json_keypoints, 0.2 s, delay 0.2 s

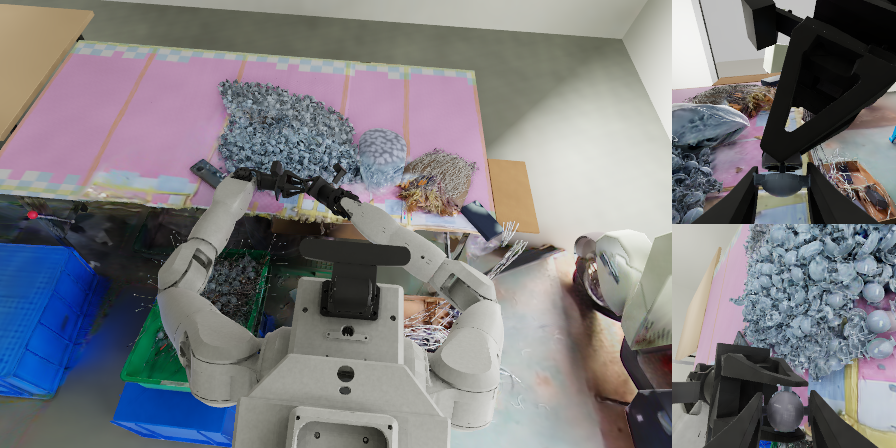R 669 153 131, 65 64 -41, 7 -59 -81, 31. L 671 171 115, -5 -100 0, -100 5 -8, 31. Camera -165 14 1214, 54 3 -84, 9 -100 2
{"right": {"points": [592.0, 76.4, 180.9, 667.7, 168.3, 151.7, 671.1, 138.6, 110.8]}, "left": {"points": [676.5, 291.2, 115.3, 645.4, 172.6, 113.0, 696.0, 170.2, 117.0]}}

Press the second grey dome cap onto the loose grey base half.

{"right": {"points": [592.6, 88.7, 172.3, 669.8, 171.5, 131.1, 671.1, 159.8, 115.0]}, "left": {"points": [676.1, 290.3, 114.7, 660.2, 170.9, 114.0, 680.1, 169.9, 115.5]}}
